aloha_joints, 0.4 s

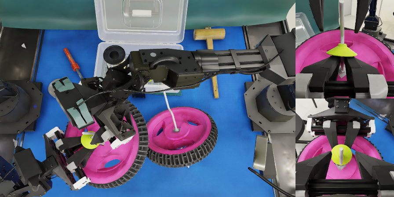R joints 10 24 -34 19 61 -28, -158 111 310, -39 57 -72, 82 57 1, 40. L joints -56 9 30 91 90 -129, -162 108 253, 58 -82 1, -82 -57 2, 2. Camera -266 -23 805, 35 1 -93, 0 -100 -1
[-0.980, 0.153, 0.515, 1.590, 1.576, -2.255, 0.04, 0.168, 0.413, -0.601, 0.332, 1.066, -0.493, 0.60]

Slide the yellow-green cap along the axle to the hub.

[-0.950, 0.219, 0.542, 1.683, 1.643, -2.321, 0.00, 0.170, 0.412, -0.598, 0.331, 1.064, -0.492, 0.00]
